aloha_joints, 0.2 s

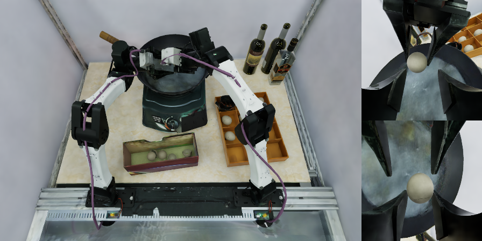R joints 30 124 135 -51 -20 -65, 495 1 271, 46 66 -59, 80 -2 60, 40. L joints -11 117 94 26 77 25, 477 45 281, 3 -100 1, -89 -4 -46, 58. Camera -154 -25 959, 48 3 -88, 0 -100 -4
[-0.191, 2.042, 1.632, 0.454, 1.337, 0.439, 0.66, 0.522, 2.158, 2.357, -0.885, -0.342, -1.137, 0.46]

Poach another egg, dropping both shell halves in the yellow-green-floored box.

[-0.206, 2.048, 1.664, 0.434, 1.291, 0.446, 0.66, 0.522, 2.158, 2.357, -0.885, -0.342, -1.137, 0.33]
